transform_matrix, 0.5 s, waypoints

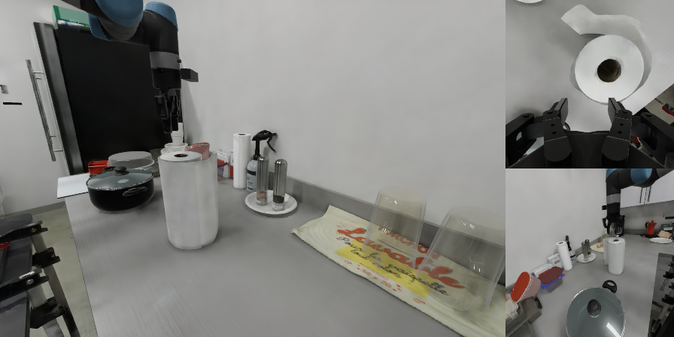R 546 25 358, 0 0 -100, -68 -74 0, 49. Camera 281 -599 438, 67 68 -31, 72 -70 3
matrix: 0.735 -0.678 -0.004 0.546 -0.678 -0.736 0.002 0.025 -0.005 0.001 -1.000 0.358; gripper: 0.049

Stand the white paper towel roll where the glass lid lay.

matrix: 0.737 -0.676 -0.002 0.546 -0.676 -0.737 0.001 0.025 -0.002 0.000 -1.000 0.359
